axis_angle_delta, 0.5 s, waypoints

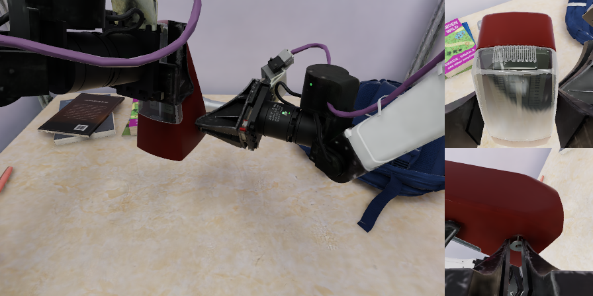R 315 24 197, 42 91 -1, 41 -19 -89, 12. L 318 82 272, 88 -39 -28, -41 -91 -1, 68. Camera -97 -4 464, 79 0 -62, 1 -100 1

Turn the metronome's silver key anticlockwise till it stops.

right position: -0.6 0.2 0.1; rotation: -0.42 -0.91 0.00 60.9; gripper: 0.0
left position: 0.0 0.0 0.0; rotation: -0.68 0.70 -0.24 0.4; gripper: 2.7
